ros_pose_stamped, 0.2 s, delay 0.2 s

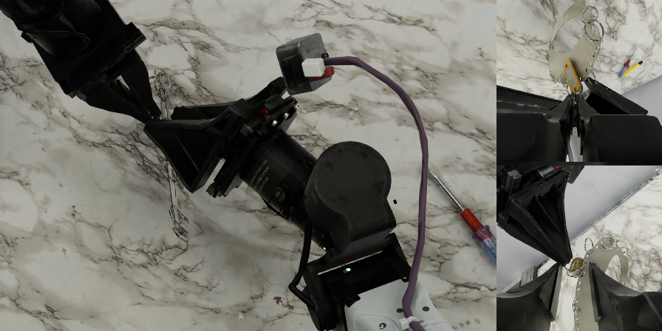R 370 163 193, 34 94 7, 79 -25 -57, 33. L 368 193 204, 14 -30 -94, 80 -53 29, 2. Camera 134 -4 755, 36 14 -92, 37 -93 0
right_pose: {position: {x: 0.3698, y: 0.1626, z: 0.1925}, orientation: {x: -0.651, y: -0.207, z: -0.447, w: 0.577}}
right_gripper: {position: 0.0327}
left_pose: {position: {x: 0.3685, y: 0.1929, z: 0.2038}, orientation: {x: 0.873, y: 0.457, z: -0.010, w: 0.169}}
left_gripper: {position: 0.0018}

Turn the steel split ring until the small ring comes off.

right_pose: {position: {x: 0.3668, y: 0.1671, z: 0.1807}, orientation: {x: -0.657, y: -0.208, z: -0.436, w: 0.578}}
right_gripper: {position: 0.0343}
left_pose: {position: {x: 0.3676, y: 0.1921, z: 0.2033}, orientation: {x: 0.874, y: 0.454, z: -0.011, w: 0.172}}
left_gripper: {position: 0.0000}
